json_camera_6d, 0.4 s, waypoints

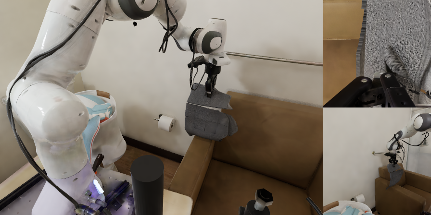R 246 -70 942, 2 86 51, 45 -46 76, 31. Camera 571, 0 -85 -53
{"arm": {"position": [0.246, -0.070, 0.942], "rotation": [-0.891, -0.213, 0.400, 0.453, -0.461, 0.764], "gripper": 0.031}}

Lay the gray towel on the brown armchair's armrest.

{"arm": {"position": [0.186, 0.095, 0.915], "rotation": [-0.900, -0.228, 0.372, 0.436, -0.449, 0.780], "gripper": 0.000}}
